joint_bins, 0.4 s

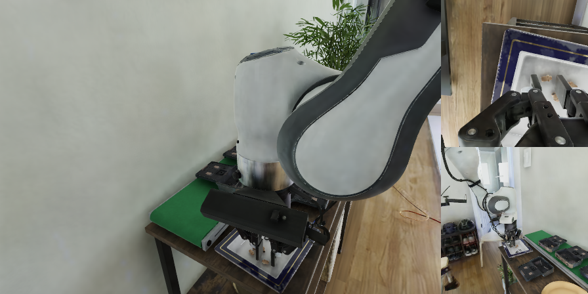R joints 33 27 -13 -127 10 154 95, 514 172 22, -1 -1 -100, 100 10 -1, 24. Camera 380 463 390, 55 -73 -42, -82 -57 -7

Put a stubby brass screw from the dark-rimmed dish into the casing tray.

128 128 128 128 128 129 128 68
